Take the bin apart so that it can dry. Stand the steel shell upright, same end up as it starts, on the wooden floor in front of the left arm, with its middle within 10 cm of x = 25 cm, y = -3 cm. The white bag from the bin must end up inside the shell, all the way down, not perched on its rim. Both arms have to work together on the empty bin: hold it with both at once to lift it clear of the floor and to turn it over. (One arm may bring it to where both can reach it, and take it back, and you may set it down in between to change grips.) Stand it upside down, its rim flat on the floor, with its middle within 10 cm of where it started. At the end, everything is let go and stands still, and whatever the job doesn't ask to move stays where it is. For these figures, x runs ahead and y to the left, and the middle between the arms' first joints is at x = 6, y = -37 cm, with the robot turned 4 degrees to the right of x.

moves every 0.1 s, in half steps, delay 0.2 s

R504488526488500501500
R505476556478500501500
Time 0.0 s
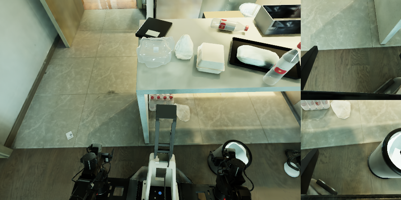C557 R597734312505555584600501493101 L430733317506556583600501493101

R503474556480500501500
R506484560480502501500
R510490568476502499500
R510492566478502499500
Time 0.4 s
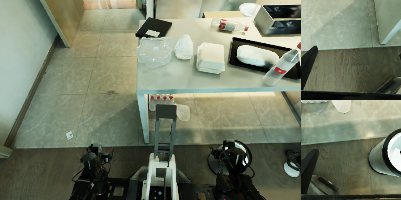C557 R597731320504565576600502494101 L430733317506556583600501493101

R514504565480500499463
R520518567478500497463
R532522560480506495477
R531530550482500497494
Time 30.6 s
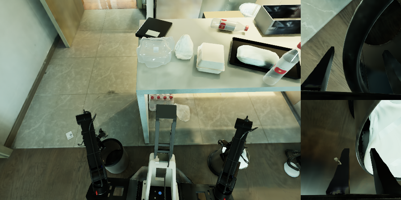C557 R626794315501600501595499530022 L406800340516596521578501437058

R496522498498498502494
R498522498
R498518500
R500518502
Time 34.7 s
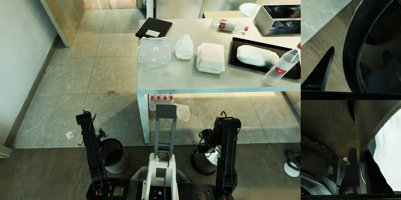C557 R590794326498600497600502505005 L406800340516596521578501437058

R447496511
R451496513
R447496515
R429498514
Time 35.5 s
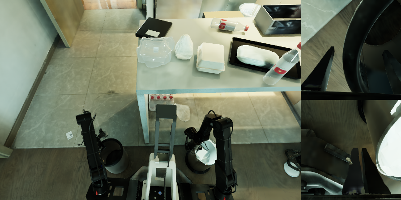C557 R569793330501600499600499505000 L406800340516596521578501437058

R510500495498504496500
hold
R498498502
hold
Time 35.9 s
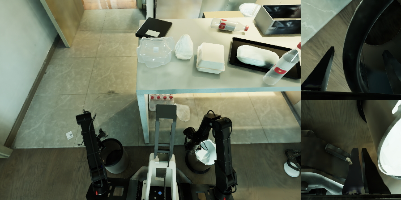C557 R569793330501600498600499505000 L406800340516596521578501437058

hold
R524470501500500500526
R548440501500502500526
R568442506504504500518
R576464504
R566480496500506498500
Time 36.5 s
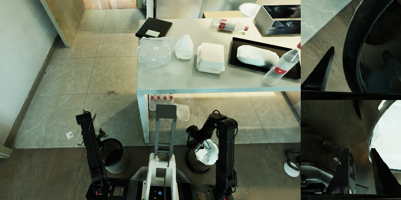C557 R574786331501600499600499505024 L406800340516596521578501437058

R566488494500508498500
R572494498
R576496496500506500500
R578496497500508500500
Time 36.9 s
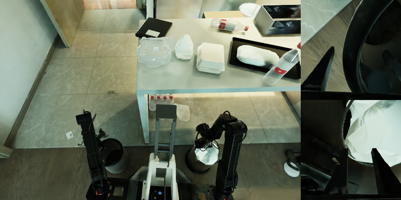C557 R586783331500600499600500504025 L406800340516596521578501437058

R578496497500508498500
R574498498500508496500
R548498499
R540498502
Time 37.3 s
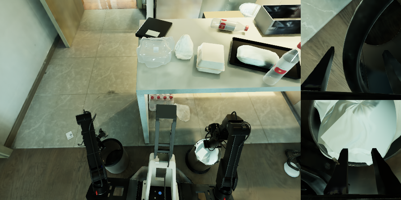C557 R600782330500600498600500501025 L406800340516596521578501437058

R538498500502502500500
R538498500
R532500500
R526500500
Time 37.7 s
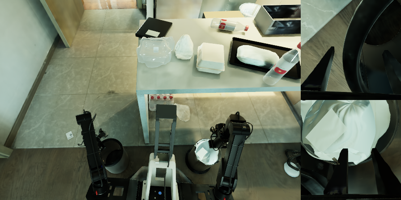C557 R607782330500600499600500499025 L406800340516596521578501437058

R522500499500504500500
R520500499
R520502499
R520502499
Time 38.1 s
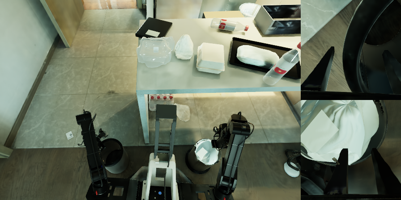C557 R611782331500600500600500498025 L406800340516596521578501437058

R516500499
R510500499
R506500500
R504500498
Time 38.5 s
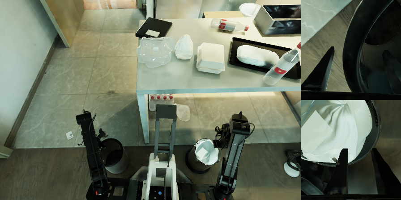C557 R614782331500600500600500497025 L406800340516596521578501437058

R504500498
hold
hold
hold
hold
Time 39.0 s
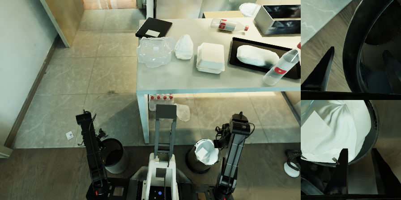C557 R615782331500600500600500497025 L406800340516596521578501437058

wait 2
R519520489500508500500
R541538478500514500500
R538534472498512500500
R532538472496512500500
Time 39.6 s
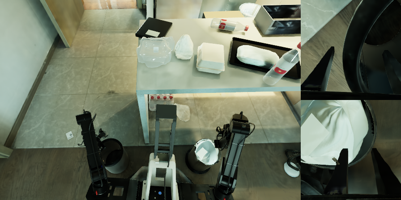C557 R617784330500600501600500495025 L406800340516596521578501437058

R533542480500512500500
R525534483498508500500
R509534487
R502536498
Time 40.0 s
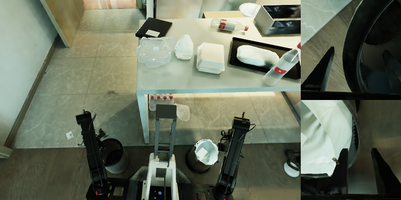C557 R624791326500600500599500487025 L406800340516596521578501437058

R500536496
R496522496
R494518500500502500491
R496518502500502500491
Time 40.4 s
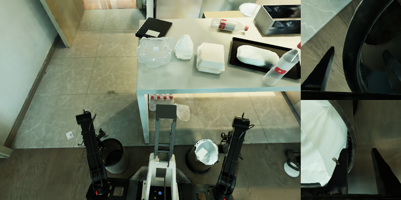C557 R626798325500600500599500486025 L406800340516596521578501437058

R496518498500500500494
R498516500
R498516502
R498516500
